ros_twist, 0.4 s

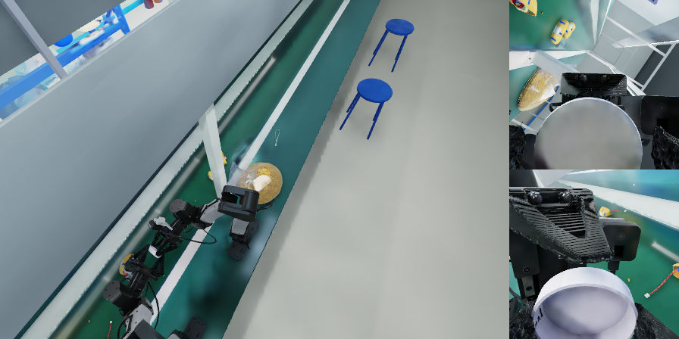R 254 -1 171, 24 96 -14, 83 -28 -47, 57. L 255 11 169, 19 -97 -13, 50 -1 87, 83. Camera -203 64 1147, 24 -49 -84, -90 -44 0

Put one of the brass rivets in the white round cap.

right_twist: {linear: {x: -0.012, y: 0.000, z: -0.011}, angular: {x: -0.10, y: 0.05, z: -0.02}}
right_gripper: {position: 0.047}
left_twist: {linear: {x: 0.003, y: 0.124, z: -0.003}, angular: {x: 0.17, y: -0.09, z: 0.16}}
left_gripper: {position: 0.084}
